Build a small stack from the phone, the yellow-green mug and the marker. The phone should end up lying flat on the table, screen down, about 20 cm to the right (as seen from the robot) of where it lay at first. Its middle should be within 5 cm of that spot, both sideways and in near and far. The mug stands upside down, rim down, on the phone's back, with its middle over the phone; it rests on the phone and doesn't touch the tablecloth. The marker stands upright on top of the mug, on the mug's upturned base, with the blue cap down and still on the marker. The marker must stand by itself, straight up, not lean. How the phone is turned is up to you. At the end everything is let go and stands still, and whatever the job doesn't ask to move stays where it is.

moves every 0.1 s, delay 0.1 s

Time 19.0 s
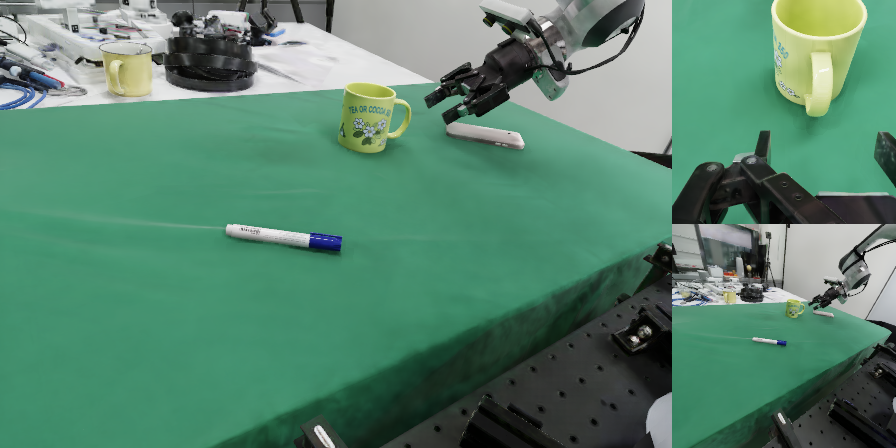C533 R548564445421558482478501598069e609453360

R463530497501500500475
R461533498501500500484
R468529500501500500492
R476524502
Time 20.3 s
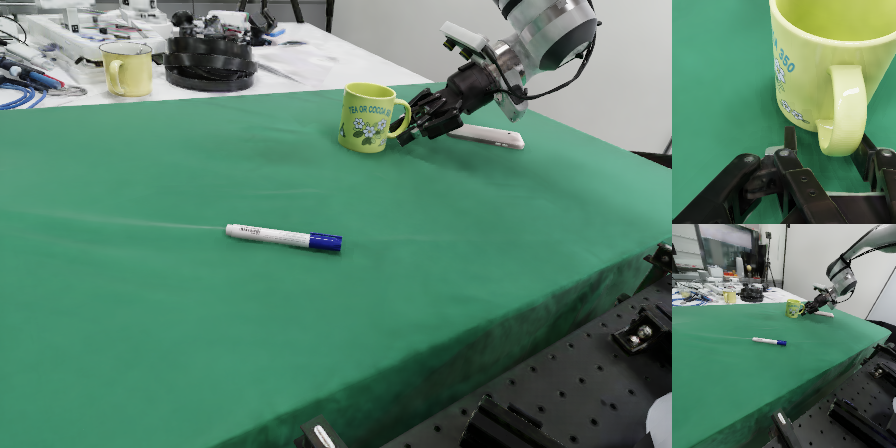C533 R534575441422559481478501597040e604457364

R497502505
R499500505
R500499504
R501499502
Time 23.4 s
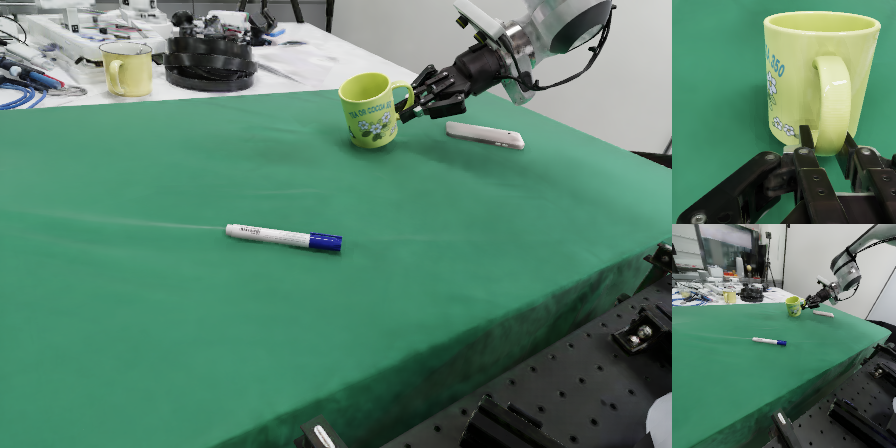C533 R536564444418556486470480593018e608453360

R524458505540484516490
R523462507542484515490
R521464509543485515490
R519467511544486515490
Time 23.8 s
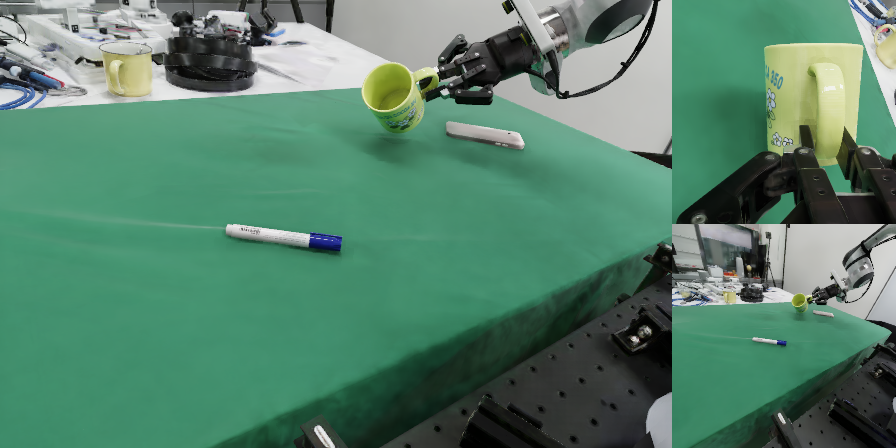C533 R545554447413549492461442571018e617451355

R518469513545486515490
R518472514545487515490
R519474516546488515490
R520475519547490515490
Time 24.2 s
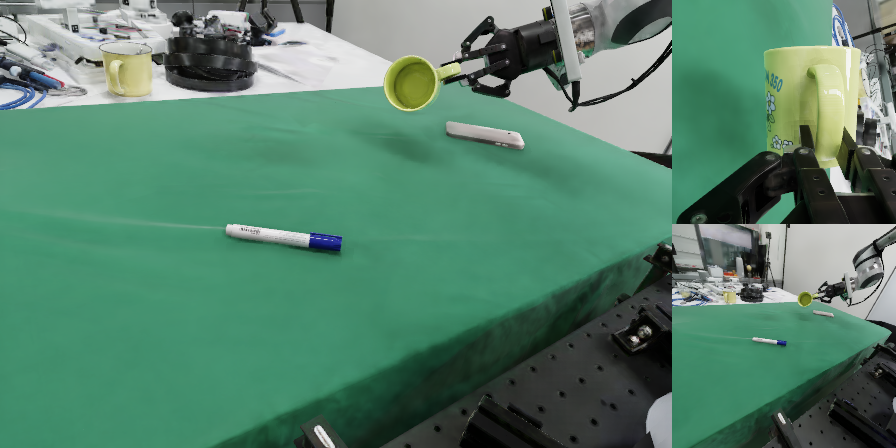C533 R552547449408540498462414533018e625453351

R522477521547491514490
R523479522548492513490
R523481522549493512490
R524483522549494511490
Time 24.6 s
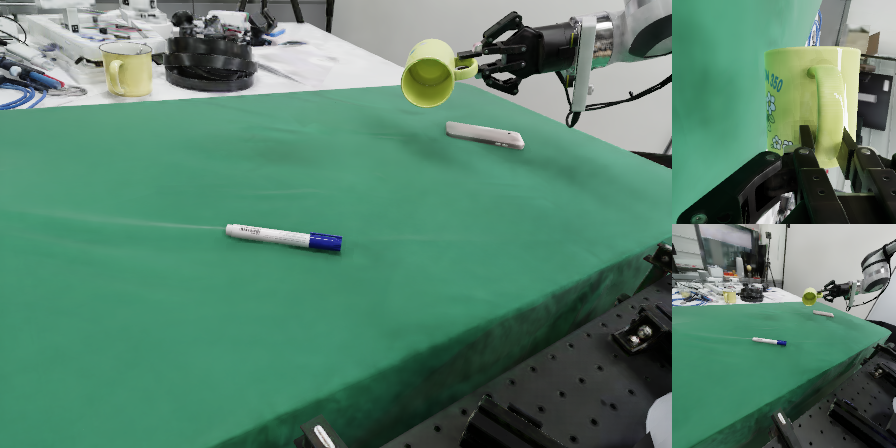C533 R558543453404529505471405488018e633460348

R524485522549495510490
R525487522550496510490
R526488522550497510490
R526490522550499509490
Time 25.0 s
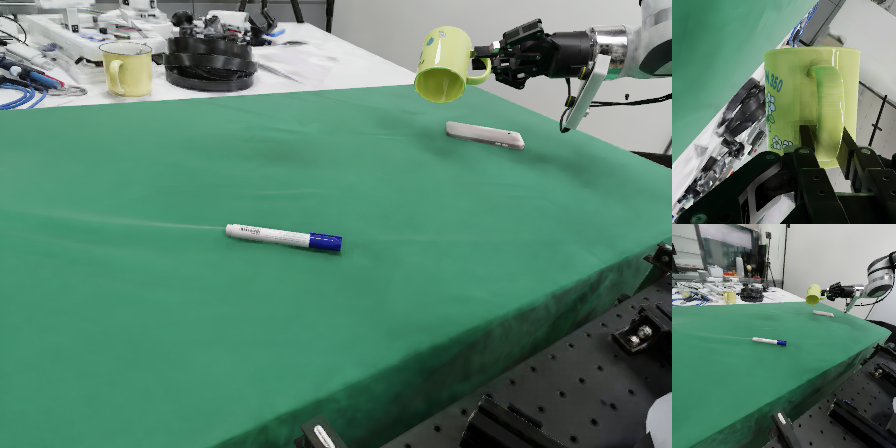C533 R565541457402517510480419444018e639470346

R527491523551501509490
R528493523551502508490
R528494523551503508490
R527495522547504507490
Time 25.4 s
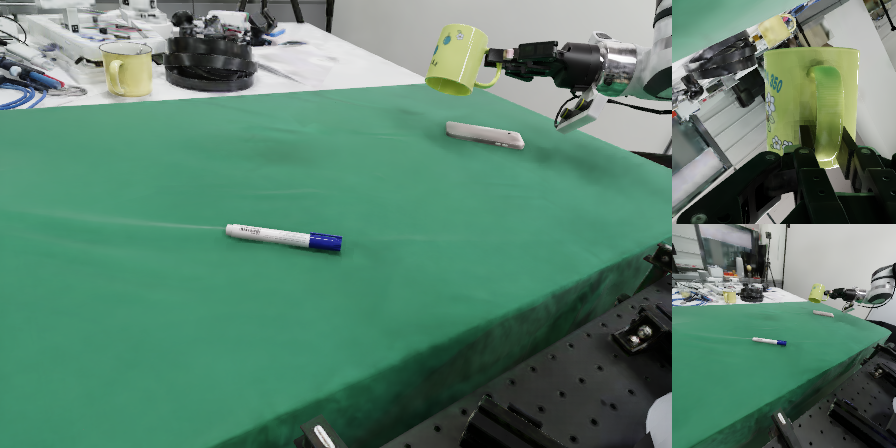C533 R572541461401505514485453413018e642482345

R525496521543505507490e492539508
R520496517534505505490e490528509
R516495515526504504490
R509492514517503503490
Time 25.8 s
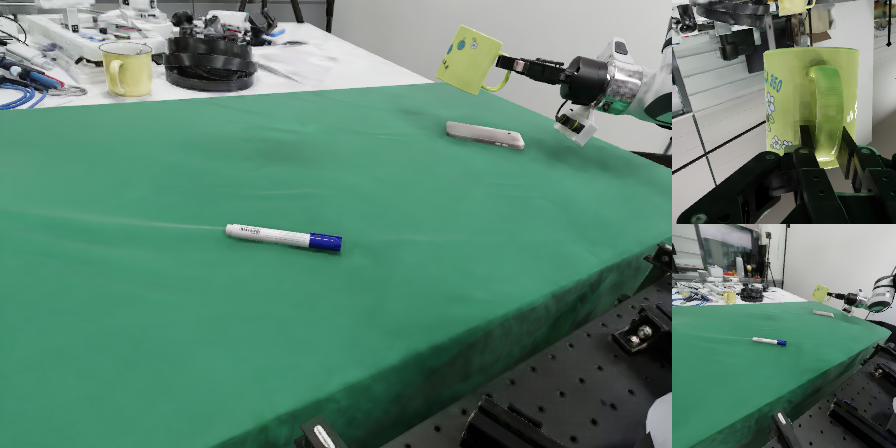C533 R579543464402494517484488402018e642493346

R505490512511502502490
R502489511507501502490
R501488510505501502490
R502488509504501502490
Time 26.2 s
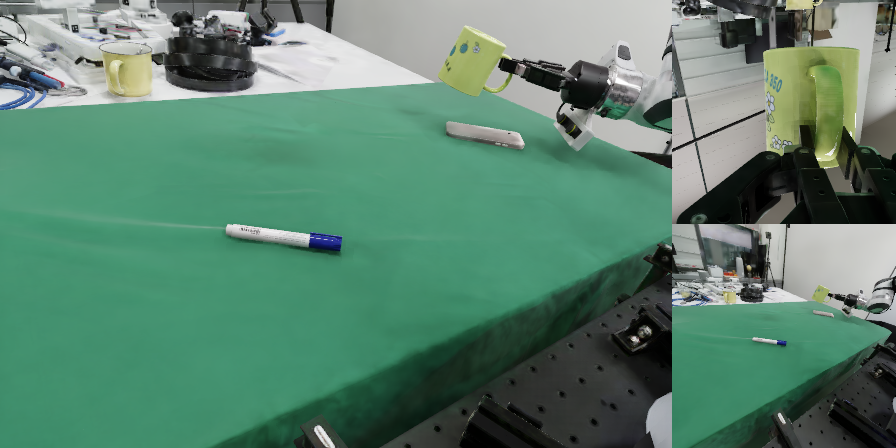C533 R580543465402492517483497401018e640495347

R502489508504502502490
R502491507503502502490
R502494504
R501498502
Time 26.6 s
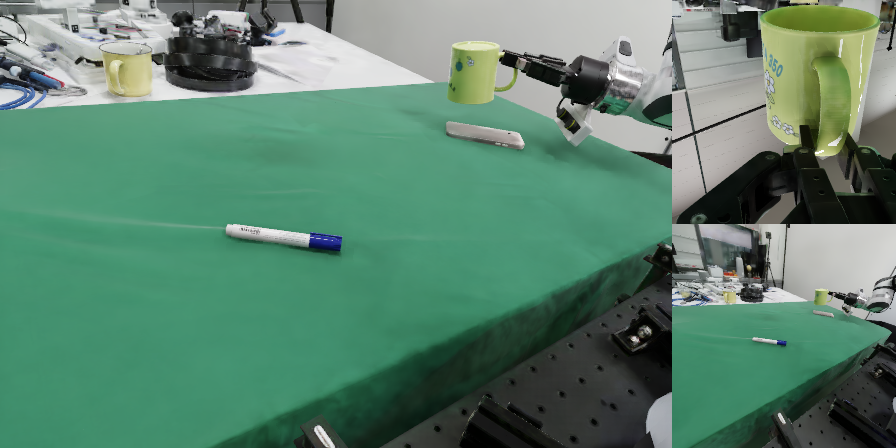C533 R580541467402490518482499402018e640495347

hold
hold
hold
hold
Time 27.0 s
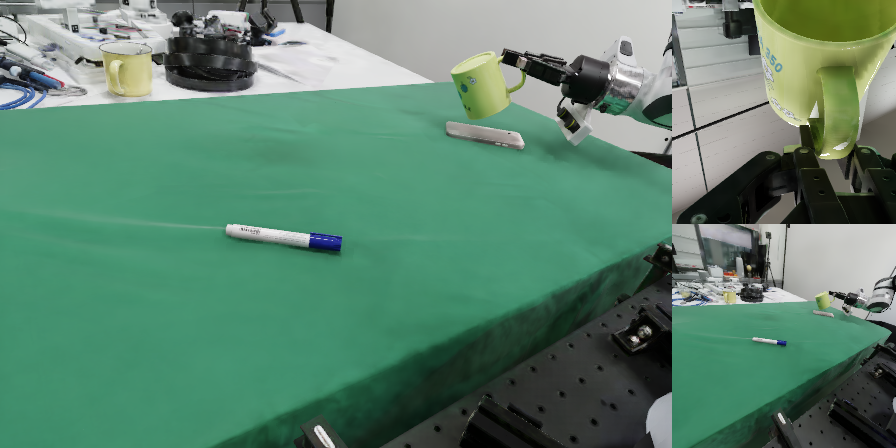C533 R580540467402489518482500402018e640496347

hold
hold
hold
hold
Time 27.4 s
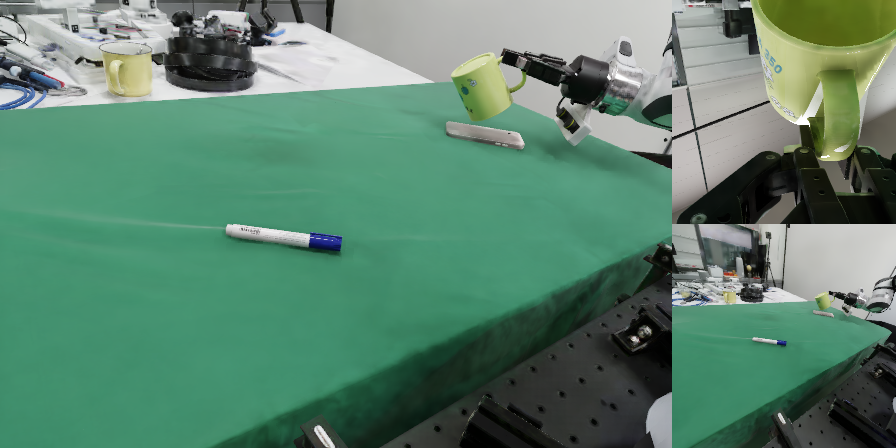C533 R580540467402489518482500402018e639496348

R499503500
R499506500
R498513500500499501490
R497520500500499502490e487508511
R503524499500500500490e487505512
R509527499500500497490
R517524498499500492490
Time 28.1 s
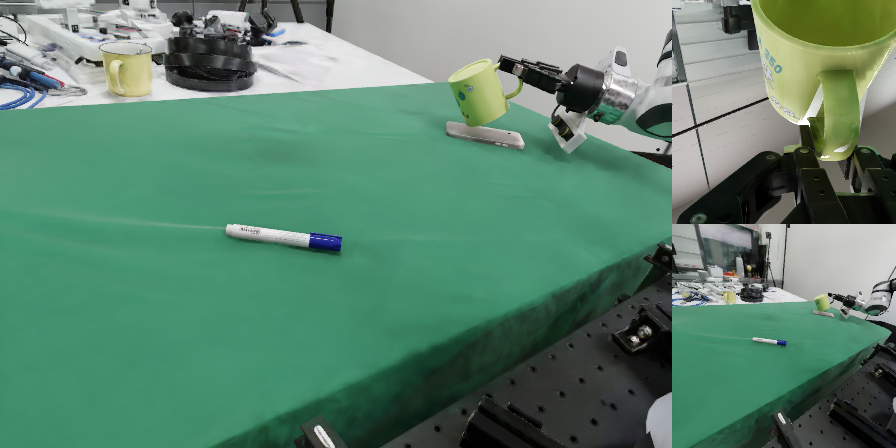C533 R580544467403487518482499402018e638498349

R524520496498499489490
R527525495497499484490
R527529493496499480490e499473505
R524532492495498478490e498469505
